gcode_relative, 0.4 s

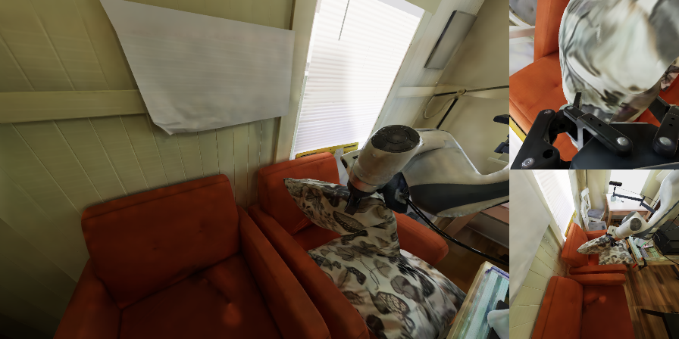R 460 114 156, 25 -46 -85, -38 76 -52, 88. Camera 256 663 548, 73 -45 -52, -50 -86 3

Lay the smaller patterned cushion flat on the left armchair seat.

G91 G1 X-2.5 Y9.3 Z-5.4 A-1.8 B0.0 C0.6 S87.7
